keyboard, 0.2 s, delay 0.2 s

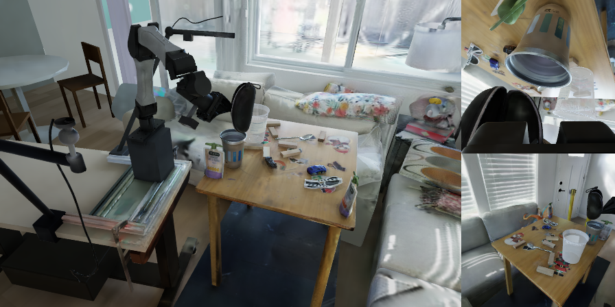R 5 414 943, 68 70 22, -52 26 81, 5. Camera 629, 0 54 84, 100 0 0

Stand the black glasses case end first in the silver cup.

> a3 f1 w5 i3 e1 j1 x5
